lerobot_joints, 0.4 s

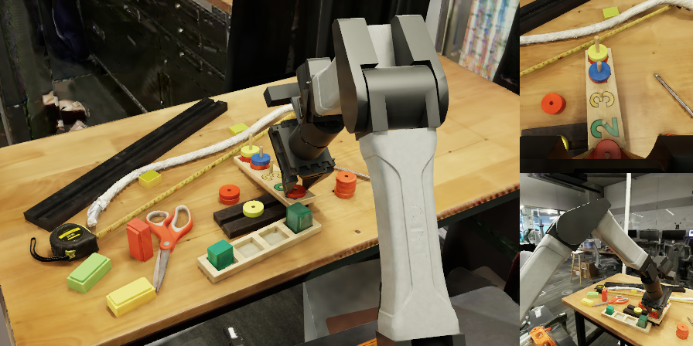R joints -11 129 88 -13 -11 -11, 509 -70 47, 59 9 -80, 9 -100 -4, 33. Camera -289 263 669, 78 -26 -57, -32 -95 0
{"j1.pos": -10.6, "j2.pos": 129.0, "j3.pos": 87.6, "j4.pos": -13.3, "j5.pos": -11.2, "j6.pos": -11.2, "grip.pos": 45}

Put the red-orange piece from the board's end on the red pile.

{"j1.pos": -10.5, "j2.pos": 128.7, "j3.pos": 88.3, "j4.pos": -13.9, "j5.pos": -11.1, "j6.pos": -11.1, "grip.pos": 38}
